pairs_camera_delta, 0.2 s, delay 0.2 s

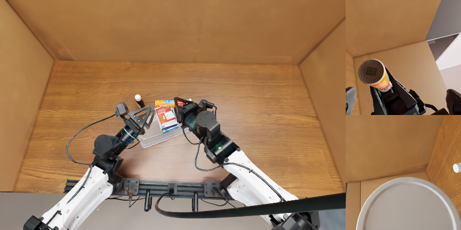R 12 -48 644, -57 -65 50, 2 60 80, 28. L -80 -15 605, 70 -71 6, -5 -14 -99, 84. Camera 874, -2 -41 -91

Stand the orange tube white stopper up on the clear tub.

R: position x=+4 y=-9 z=-11 rotation rx=+3.2 ry=+7.6 rz=-4.8 grip=-4 | L: position x=-37 y=+17 z=-9 rotation rx=+2.8 ry=-12.3 rz=-2.3 grip=+1
